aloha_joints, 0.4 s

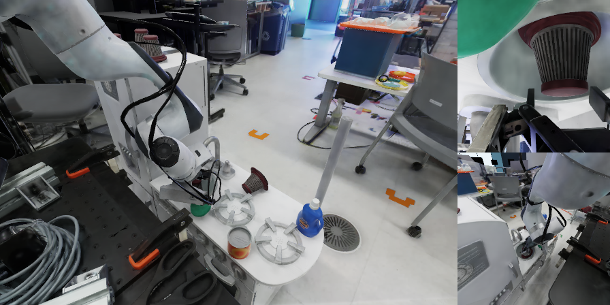R joints 38 87 -22 -82 148 148 -138, 610 185 18, 51 37 -78, -59 81 0, 64. Camera 232 -334 595, 59 56 -59, 70 -71 3
[0.666, 1.510, -0.389, -1.426, 2.589, 2.576, -2.409, 0.74]

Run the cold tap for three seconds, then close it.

[0.632, 1.516, -0.361, -1.394, 2.574, 2.599, -2.429, 0.80]
